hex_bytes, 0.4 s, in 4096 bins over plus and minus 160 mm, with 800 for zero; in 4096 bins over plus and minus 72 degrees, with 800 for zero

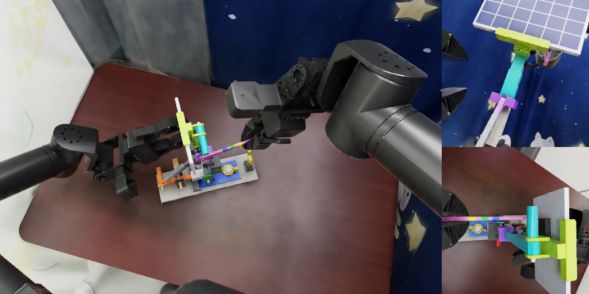R 59 649 260, -39 92 -8, -23 -1 97, 5. L -79 751 335, 92 -29 27, 34 92 -20, 34. Camera 969, 0 93 36, 100 0 0

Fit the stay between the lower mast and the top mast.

81B83A8107FB7FE7FFFFF800800800800800800A24
